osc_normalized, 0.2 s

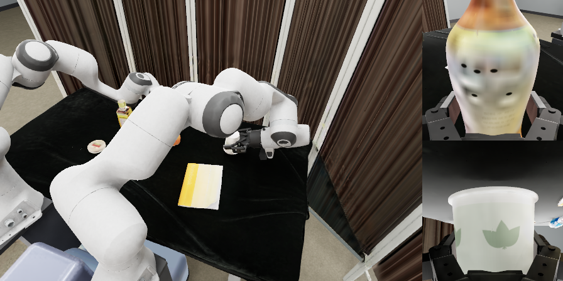R 588 -326 69, -10 92 -38, -99 -11 0, 62. L 539 -67 97, -56 -78 -28, -81 59 0, 63. Camera -143 -579 792, 66 31 -68, 42 -91 0

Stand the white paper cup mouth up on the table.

[-0.004, 0.014, 0.067, 0.013, 0.158, -0.111, -0.47, 0.000, 0.000, 0.000, 0.000, 0.000, 0.000, 0.44]
